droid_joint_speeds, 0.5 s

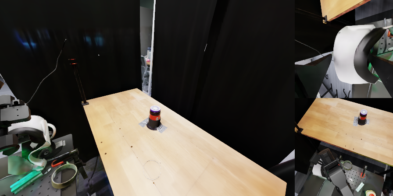R joints 56 42 44 -54 -15 63, 78 200 201, 11 63 -77, 1 -78 -63, 86. Camera 332 -320 501, 48 74 -47, 85 -53 3

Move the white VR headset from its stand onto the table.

[0.06, 0.05, -0.08, 0.14, 0.04, 0.05, 0.00]
